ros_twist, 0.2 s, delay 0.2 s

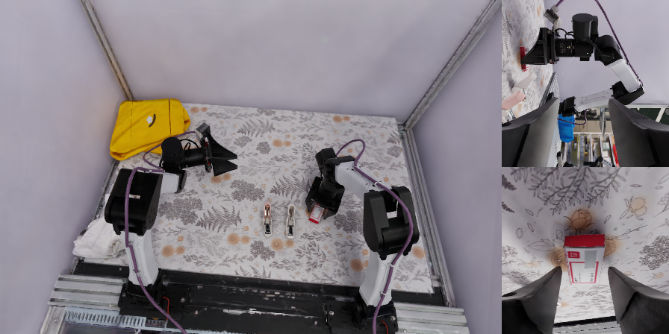R 319 -191 20, 0 0 -100, -36 -93 0, 55. L 392 107 192, 29 -96 0, 1 0 100, 57. Camera -106 25 987, 52 3 -86, 8 -100 2

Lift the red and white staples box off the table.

right_twist: {linear: {x: 0.000, y: 0.000, z: 0.000}, angular: {x: 0.00, y: 0.00, z: -0.01}}
right_gripper: {position: 0.046}
left_twist: {linear: {x: 0.000, y: 0.000, z: 0.000}, angular: {x: 0.00, y: 0.00, z: 0.00}}
left_gripper: {position: 0.057}
